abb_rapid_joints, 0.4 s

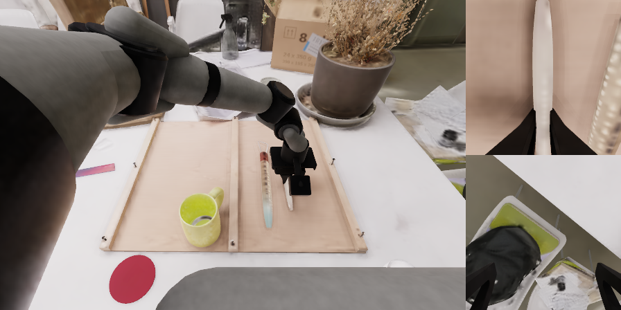R joints -94 61 -88 -26 28 -85 -99, 378 -519 309, 0 0 -100, 77 64 0, 89. L joints -77 6 -92 -72 -21 -27 -57, 442 -75 17, -1 0 -100, 1 100 0, 12. Torso joints 512. Base. Camera 65 60 503, 69 1 -72, 1 -100 -1
T_ROB_R: MoveAbsJ [-94.1,61.4,-87.7,-26.1,27.5,-85.0,-99.2], vmax, fine, tool0;
T_ROB_R: g_MoveTo 89.3;
T_ROB_L: MoveAbsJ [-77.3,6.1,-91.9,-72.4,-21.0,-26.8,-57.4], vmax, fine, tool0;
T_ROB_L: g_MoveTo 11.7;
Set_torso [511.6];
Set_base [0.0,0.0,0.0];

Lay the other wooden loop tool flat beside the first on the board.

T_ROB_L: MoveAbsJ [-77.3,6.0,-92.0,-72.4,-21.2,-26.8,-56.8], vmax, fine, tool0;
T_ROB_L: g_MoveTo 33.8;
Set_base [-0.1,0.0,0.0];
